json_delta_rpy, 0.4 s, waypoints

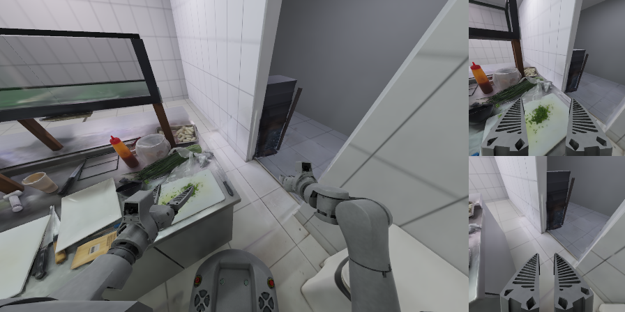R 499 -238 128, 77 -4 -64, -5 -100 0, 37. L 354 252 215, 93 -2 -37, -1 -100 2, 119. Base. Camera 65 27 654, 74 0 -67, 3 -100 2

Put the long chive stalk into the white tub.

{"right": {"position": {"x": 0.0, "y": 0.1, "z": 0.0}, "rotation": {"roll": 0.0, "pitch": 0.0, "yaw": 0.1}, "grip": 0.32}, "left": {"position": {"x": 0.0, "y": 0.0, "z": -0.1}}, "base": {"forward": 7.6, "left": 0.0, "turn_left": -2.3}}
